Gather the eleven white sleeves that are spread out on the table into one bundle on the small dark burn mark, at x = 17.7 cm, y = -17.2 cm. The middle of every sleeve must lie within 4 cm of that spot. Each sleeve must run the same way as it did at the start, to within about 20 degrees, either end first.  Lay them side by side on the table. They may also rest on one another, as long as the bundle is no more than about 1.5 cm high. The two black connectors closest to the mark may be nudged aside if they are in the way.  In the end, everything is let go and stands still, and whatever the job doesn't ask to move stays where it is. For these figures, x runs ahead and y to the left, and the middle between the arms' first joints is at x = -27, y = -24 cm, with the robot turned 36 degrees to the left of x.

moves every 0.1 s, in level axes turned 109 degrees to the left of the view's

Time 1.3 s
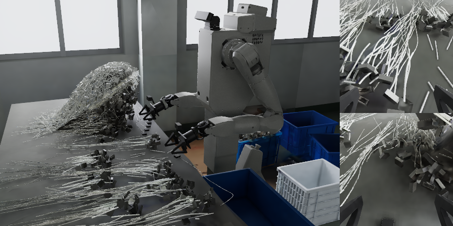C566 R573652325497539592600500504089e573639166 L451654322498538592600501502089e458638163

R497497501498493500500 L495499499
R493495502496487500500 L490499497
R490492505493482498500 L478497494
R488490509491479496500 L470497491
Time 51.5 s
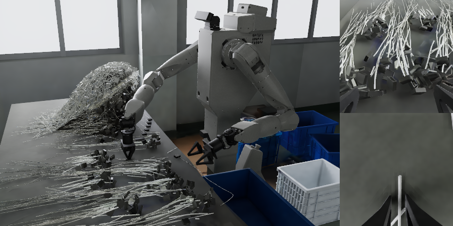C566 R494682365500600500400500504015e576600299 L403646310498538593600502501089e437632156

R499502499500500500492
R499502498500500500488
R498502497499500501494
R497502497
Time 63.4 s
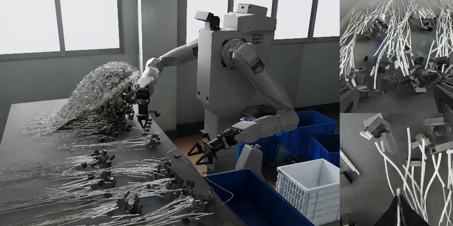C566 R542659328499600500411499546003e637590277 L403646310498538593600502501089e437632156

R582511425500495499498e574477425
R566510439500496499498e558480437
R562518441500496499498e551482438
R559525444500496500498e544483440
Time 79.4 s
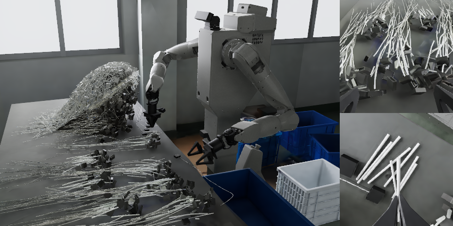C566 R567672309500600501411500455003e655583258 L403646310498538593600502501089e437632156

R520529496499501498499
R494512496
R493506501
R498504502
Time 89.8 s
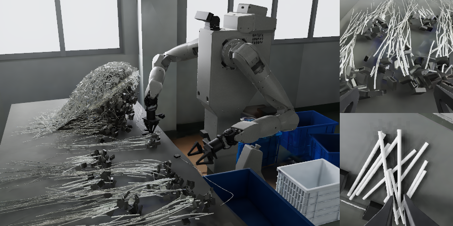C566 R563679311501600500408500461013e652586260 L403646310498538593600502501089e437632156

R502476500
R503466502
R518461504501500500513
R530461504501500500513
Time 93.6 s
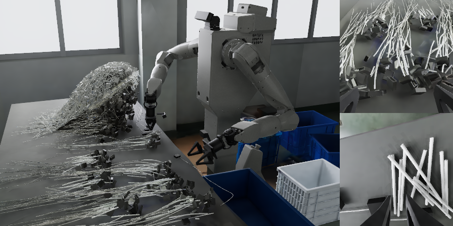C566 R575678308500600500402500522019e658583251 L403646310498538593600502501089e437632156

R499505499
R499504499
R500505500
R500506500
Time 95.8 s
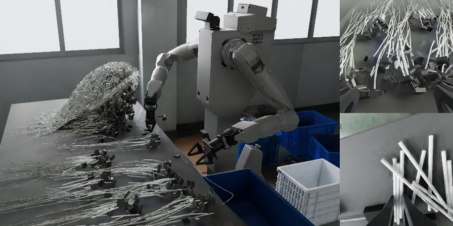C566 R575681309501600501404500529011e657587251 L403646310498538593600502501089e437632156

R498501499499509500500
R497501500499510501500
R498501500499509501500
R499501499499507500500
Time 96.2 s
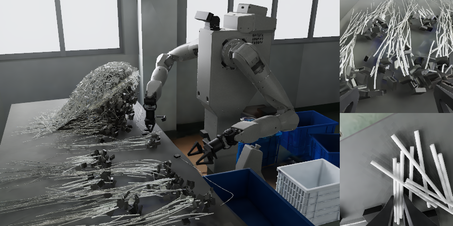C566 R574681309500600501409500541011e657587251 L403646310498538593600502501089e437632156

R499501499500504500500
R499501499500503500500
hold
hold
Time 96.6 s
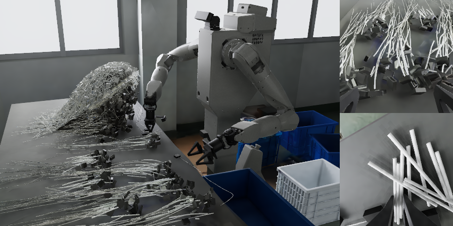C566 R574681309501600501410500544011e656588251 L403646310498538593600502501089e437632156

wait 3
R500500499
R500497499
R500495499
R501490499
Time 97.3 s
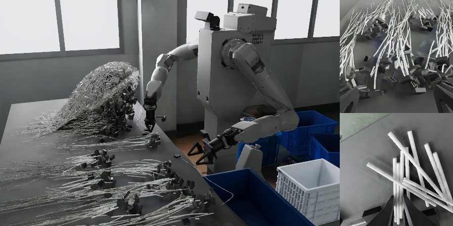C566 R573681309500600501410499544011e656588251 L403646310498538593600502501089e437632156

R502486499
R499485502500494499500
R498484508500489499500
R490486514500478499508
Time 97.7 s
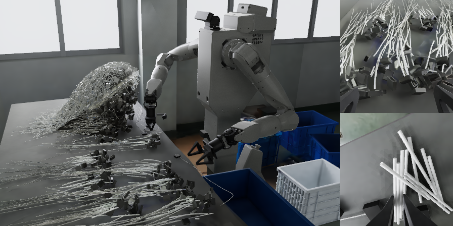C566 R572677309499600499406500534012e656586252 L403646310498538593600502501089e437632156

R485488518501469499508
R478492522502462500511
R478497521501460500507
R481501520501464499500e483506523
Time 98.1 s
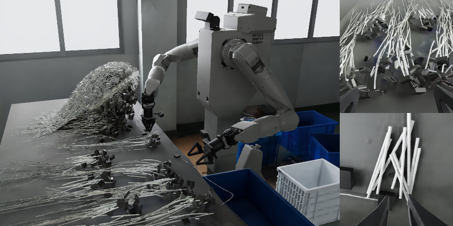C566 R563675316499600500402499482024e651587260 L403646310498538593600502501089e437632156

R482502520501467499500e483504523
R488505514501476499500
R493505511501485498500
R498504508501493498500
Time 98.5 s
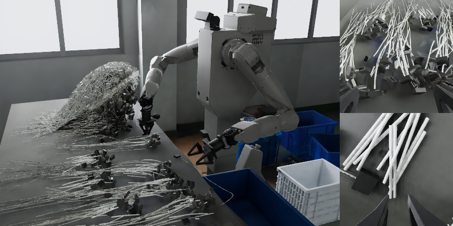C566 R557677320499600500412499453024e646589267 L403646310498538593600502501089e437632156

R502503505501497498500e498492509
R503502503e500489508
R503498507
R504497508
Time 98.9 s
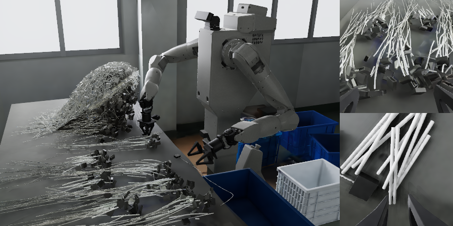C566 R557679320500600499413499451024e646587269 L403646310498538593600502501089e437632156

R504498504
R503498503
R503498503
R503499502
R503499502
R502499501
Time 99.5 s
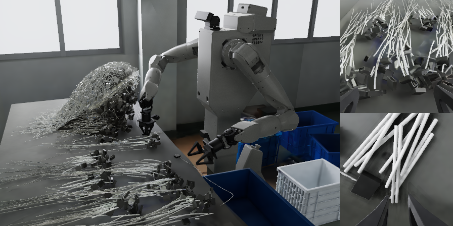C566 R558679320500600499413500451024e646587269 L403646310498538593600502501089e437632156

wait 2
R500497500
R500493500
R506490495500509501490
R512488489500519501490
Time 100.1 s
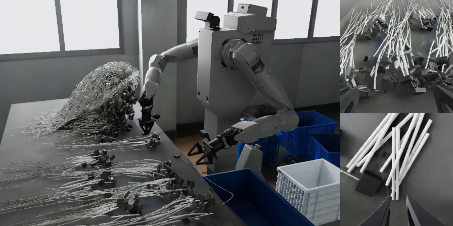C566 R559676320500600500409500459016e647586267 L403646310498538593600502501089e437632156

R521493483500528500495
R524498480499531500500
R523504476498531501500
R522507477499529500500e515505470
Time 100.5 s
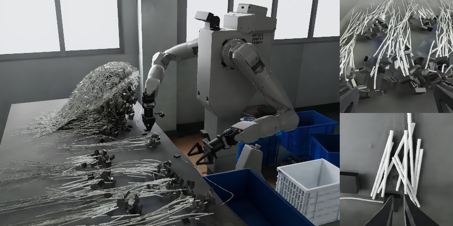C566 R567675314500600501400500500013e653584260 L403646310498538593600502501089e437632156

R515508484499519500500e509507477
R508511487499511500500
R503510491498505500500
R500506496
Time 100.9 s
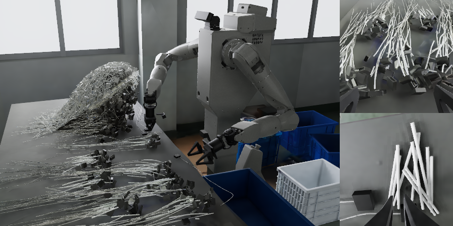C566 R571677311501600501401500514013e656586254 L403646310498538593600502501089e437632156

R499504498
R499504499
R499502499
hold
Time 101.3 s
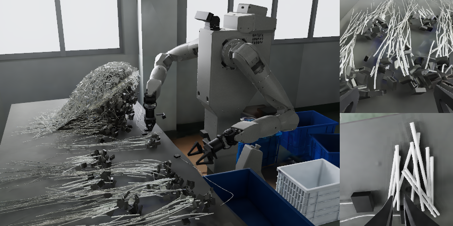C566 R571678311501600501401500515013e655586254 L403646310498538593600502501089e437632156

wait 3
R499503499
R499505500
R500506500
R501505499
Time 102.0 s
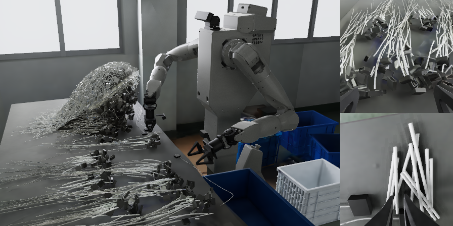C566 R570679311500600500401500515013e655587255 L403646310498538593600502501089e437632156

R501504499
R500503500
R500503500
R500502500
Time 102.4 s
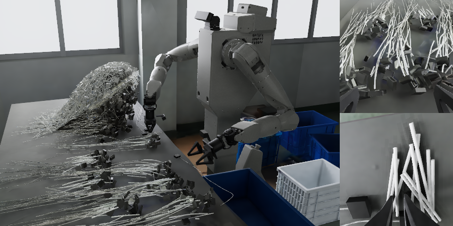C566 R570680311500600500401500515013e655587255 L403646310498538593600502501089e437632156

hold
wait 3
R501501499500500500496
hold
R502501500
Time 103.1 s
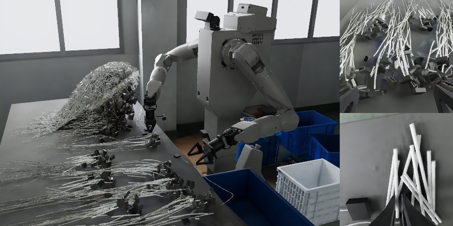C566 R570681311500600500401500515008e655587254 L403646310498538593600502501089e437632156

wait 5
R500499500
R500497500
R500495500
R500493500
R500494500
R500497500
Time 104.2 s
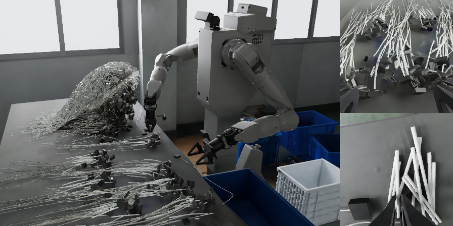C566 R570680310500600500401500515008e655587254 L403646310498538593600502501089e437632156

R500498501
R500498501
R500498501
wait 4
R499502500
R499505500
R499505500
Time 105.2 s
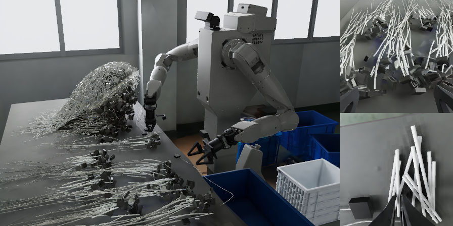C566 R571680310500600500401500515008e655587254 L403646310498538593600502501089e437632156

R500504500
R499503500
R499503500
R500503500501499500492
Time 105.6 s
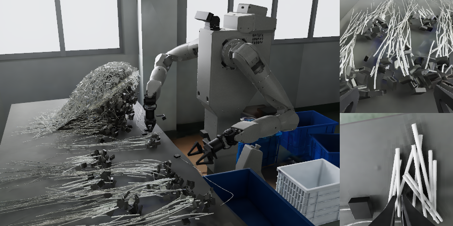C566 R571680311500600500401500515005e655587254 L403646310498538593600502501089e437632156

R500503500501499500492
R500502499
R500503498
R500500499
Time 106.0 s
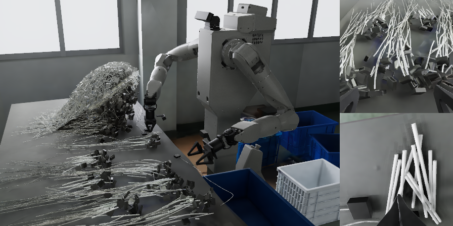C566 R571680311500600501401500514000e655587254 L403646310498538593600502501089e437632156

R501498500
R500496500
R499493501
R499495501
R499497500
hold
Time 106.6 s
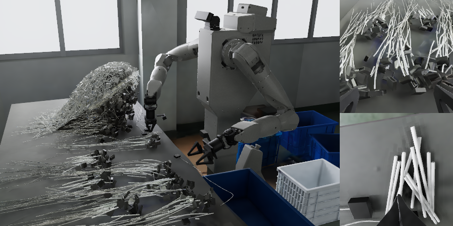C566 R570680310500600501401500514000e655587254 L403646310498538593600502501089e437632156

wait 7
R500500498500500500514
R499500497500500500512
R498501495500502500511
R497502495500504500500
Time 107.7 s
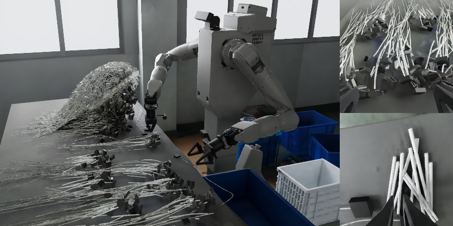C566 R570679310500600501401500516012e655587254 L403646310498538593600502501089e437632156

R498503495
R498504496
R499503498
R499502499
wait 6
R500502499
R500503498
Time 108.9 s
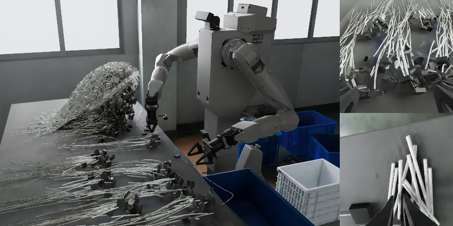C566 R570680308500600501402500518012e655587253 L403646310498538593600502501089e437632156

R500503499
R500503500
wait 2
R500501500500499500496
hold
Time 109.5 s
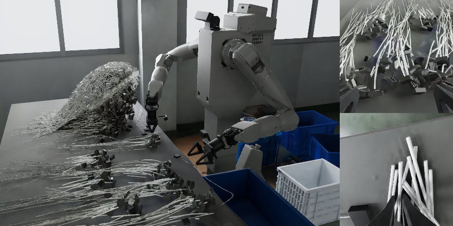C566 R570681308500600501402500517008e655587253 L403646310498538593600502501089e437632156

hold
hold
R501500500500498500500
R503500500500496500500
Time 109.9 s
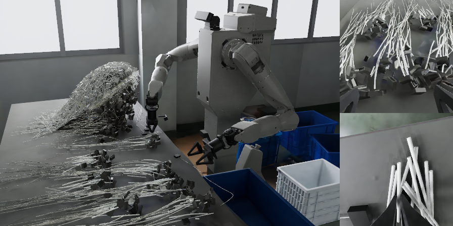C566 R570681308500600501401500516005e655587253 L403646310498538593600502501089e437632156

R505500499500496500500
R506501498
R506500498
R506500499500501499500
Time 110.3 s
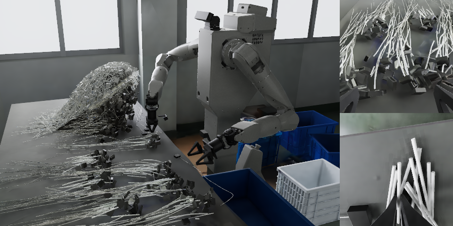C566 R570681308499600501401499513005e656587253 L403646310498538593600502501089e437632156

R505500499500502499500
R504500498499502500500
R503500499
R503500499
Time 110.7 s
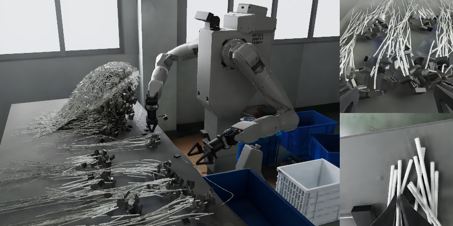C566 R571681308499600501401499514005e656587252 L403646310498538593600502501089e437632156

R502500500
hold
hold
R501500500500500500495
R501500500500500500495
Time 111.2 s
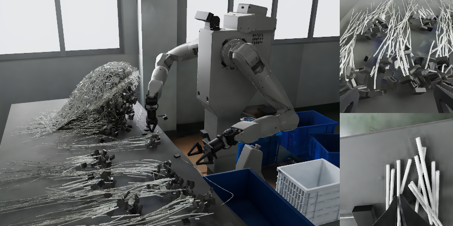C566 R571681308499600501401499515003e656586252 L403646310498538593600502501089e437632156

hold
hold
R500498500
R500496500
R500493499
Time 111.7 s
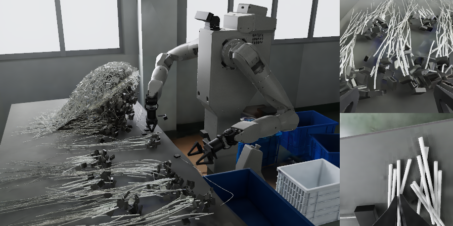C566 R572681307500600500401500515003e657586252 L403646310498538593600502501089e437632156

R499491500
R498493500
R498496501
R499498501
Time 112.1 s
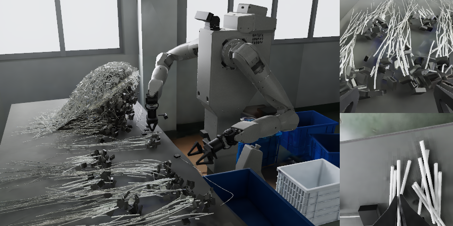C566 R572680307500600500401500515003e657586252 L403646310498538593600502501089e437632156

R499498500
R499498500
hold
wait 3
R503501499500503500498
